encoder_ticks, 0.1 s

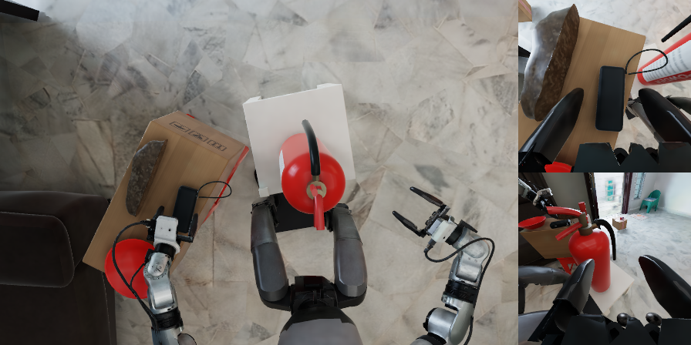R joints -9 -51 0 38 42 -12 72, 295 -266 844, 65 69 -31, 74 -68 3, 60. L joints -43 70 -45 27 -54 38 -29, 345 282 778, 53 -22 -82, -37 -93 2, 77. Camera 625 -11 1757, -21 7 -97, -19 -98 -3
1943,1469,2053,2480,2525,1911,2873,60,1563,2842,1535,2355,1429,2479,1724,77

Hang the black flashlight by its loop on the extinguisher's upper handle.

1943,1469,2053,2480,2525,1911,2873,60,1556,2759,1487,2456,1494,2428,1702,78
